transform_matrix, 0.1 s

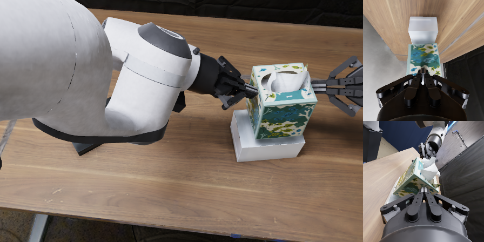R 565 -263 227, 20 89 -40, 73 13 67, 1. L 538 -115 230, 16 -83 -53, 98 19 1, 1. Camera 88 -16 796, 54 5 -84, 10 -100 0
right matrix: -0.652 0.731 0.201 0.565 0.427 0.135 0.894 -0.263 0.626 0.669 -0.400 0.227; gripper: 0.001
left matrix: -0.094 0.983 0.160 0.538 0.525 0.186 -0.831 -0.115 -0.846 0.006 -0.533 0.230; gripper: 0.001

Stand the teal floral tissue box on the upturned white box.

right matrix: -0.652 0.734 0.192 0.566 0.418 0.137 0.898 -0.260 0.633 0.665 -0.396 0.228; gripper: 0.000
left matrix: -0.095 0.983 0.160 0.539 0.524 0.186 -0.831 -0.116 -0.846 0.005 -0.533 0.230; gripper: 0.000
